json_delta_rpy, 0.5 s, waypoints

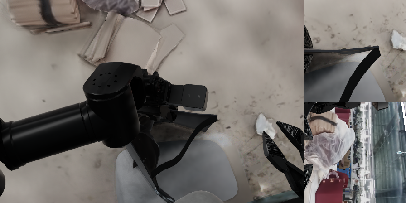R 289 -302 281, 93 36 6, 36 -93 1, 36. L 409 -106 197, -2 -36 -93, -90 42 -14, 6. Camera 142 16 1103, 32 -8 -94, -24 -97 0

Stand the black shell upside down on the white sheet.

{"right": {"position": {"x": 0.1, "y": -0.2, "z": -0.1}, "rotation": {"roll": 0.0, "pitch": 0.0, "yaw": -0.1}, "grip": 0.40}, "left": {"position": {"x": 1.9, "y": 4.2, "z": 9.8}, "rotation": {"roll": -0.1, "pitch": -0.2, "yaw": 0.0}, "grip": 0.50}}
